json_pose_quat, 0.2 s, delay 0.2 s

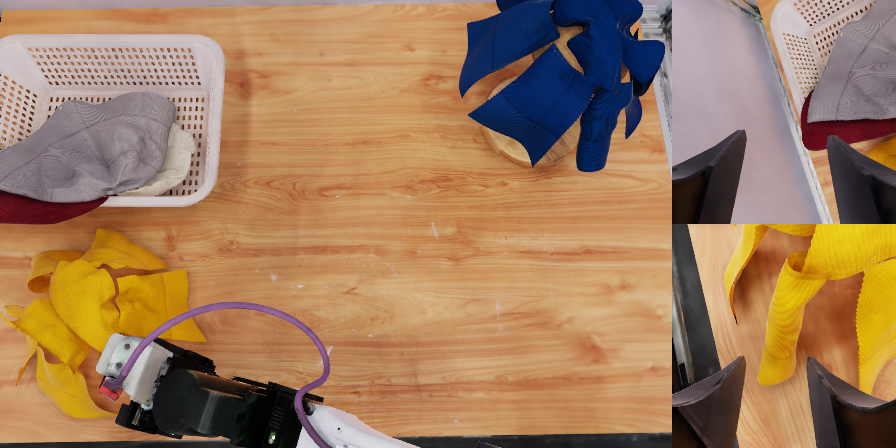R 156 237 90, 22 86 -46, 95 -30 -10, 47. L 402 439 326, 81 0 -58, -33 -82 -46, 61. Camera 149 1 823, 28 0 -96, -2 -100 0
{"right": {"position": [0.156, 0.237, 0.090], "rotation": [0.342, -0.704, -0.485, -0.390], "gripper": 0.047}, "left": {"position": [0.402, 0.439, 0.326], "rotation": [0.136, -0.850, 0.264, -0.436], "gripper": 0.061}}

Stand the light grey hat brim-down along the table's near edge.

{"right": {"position": [0.150, 0.218, 0.110], "rotation": [0.353, -0.697, -0.484, -0.395], "gripper": 0.046}, "left": {"gripper": 0.062}}
